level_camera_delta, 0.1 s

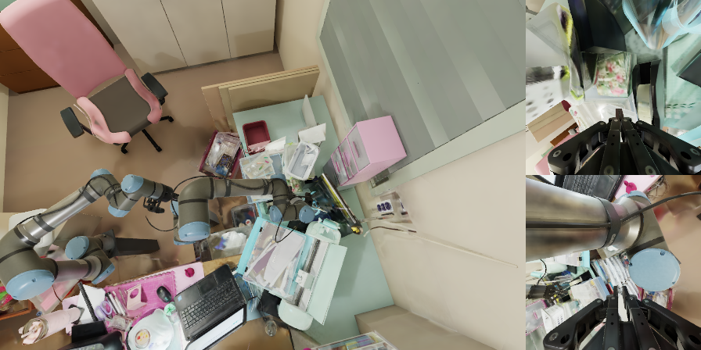R -383 1247 218, 45 89 -9, -85 46 26, 12. L 131 1385 286, -22 84 49, 2 50 -86, 0. Camera 1547, 0 96 27, 100 -1 0

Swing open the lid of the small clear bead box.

R566528528506526492499 L500500500500500500499
